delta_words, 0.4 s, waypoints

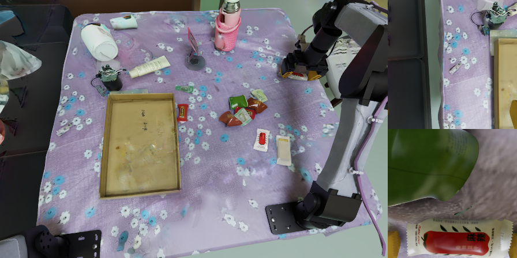R 409 547 480, 0 100 -3, 100 0 -9, 80. L -364 240 201, -5 87 49, 99 0 11, 93. Camera 559, 5 90 42, 100 -5 0

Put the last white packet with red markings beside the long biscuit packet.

R right 2 down 4 away 1 tipaway 1 cw 1 close 9 L right 0
